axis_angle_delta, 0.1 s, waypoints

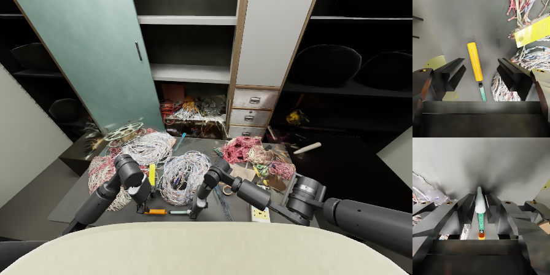R 386 73 21, 1 28 -96, -100 2 0, 18. L 406 280 73, 0 0 -100, 98 -19 0, 57. Base. Camera 115 -1 800, 73 0 -68, 0 -100 0

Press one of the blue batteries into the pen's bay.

right position: 0.0 0.1 0.0; rotation: 0.96 -0.01 0.28 0.4; gripper: 0.0
left position: 3.2 -3.0 -0.4; rotation: -0.02 0.01 -1.00 20.4; gripper: 5.8
base: 0.0 0.0 0.0
